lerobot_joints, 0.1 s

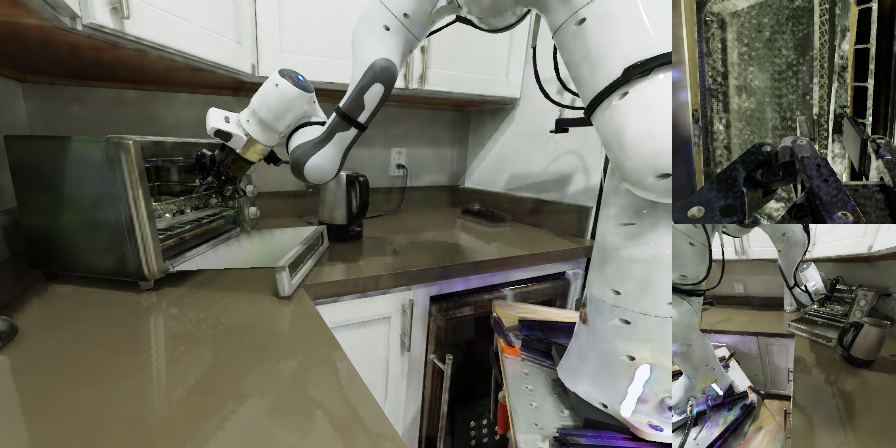R joints -17 28 6 -107 -60 185 -45, 779 -53 154, 75 -5 -66, -66 -12 -74, 30. Camera 228 525 264, 35 -91 -23, -93 -37 1
{"j1.pos": -16.6, "j2.pos": 27.6, "j3.pos": 6.0, "j4.pos": -107.2, "j5.pos": -60.3, "j6.pos": 185.3, "j7.pos": -45.3, "grip.pos": 33}

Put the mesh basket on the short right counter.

{"j1.pos": -24.3, "j2.pos": 27.0, "j3.pos": 16.2, "j4.pos": -107.9, "j5.pos": -55.0, "j6.pos": 177.9, "j7.pos": -54.0, "grip.pos": 33}
